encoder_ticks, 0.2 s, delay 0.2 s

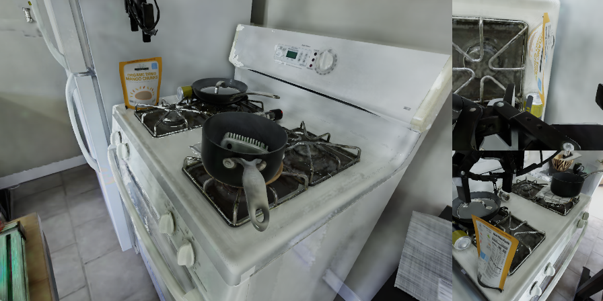R joints 12 11 26 -91 3 111 36, 515 416 249, 2 22 -98, 0 98 22, 84. Camera 227 -365 348, 54 65 -53, 79 -62 4
2189,2179,2348,1010,2084,3309,2462,84

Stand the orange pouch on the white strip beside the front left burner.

2187,2187,2348,1027,2095,3288,2451,84
